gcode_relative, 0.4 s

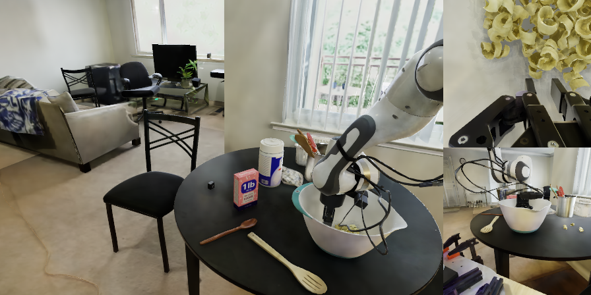R 528 -49 38, -1 0 -100, -77 63 1, 24. Camera -93 513 701, 87 -25 -42, -28 -96 0

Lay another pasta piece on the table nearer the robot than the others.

G91 G1 X-1.3 Y-1.9 Z-6.8 A0.0 B0.0 C0.0 S24.4
